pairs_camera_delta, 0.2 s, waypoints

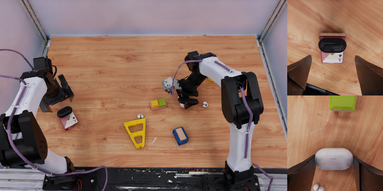R 175 21 1042, -44 59 67, -27 -80 53, 68. L -346 34 969, -15 23 96, 84 -48 25, 80. Camera 943, -3 -50 -86

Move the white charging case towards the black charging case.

R: position x=-22 y=-43 z=-47 rotation rx=+1.6 ry=+3.0 rz=+2.7 grip=-41 | L: position x=+33 y=-23 z=-20 rotation rx=-6.7 ry=+1.8 rz=-14.3 grip=+1
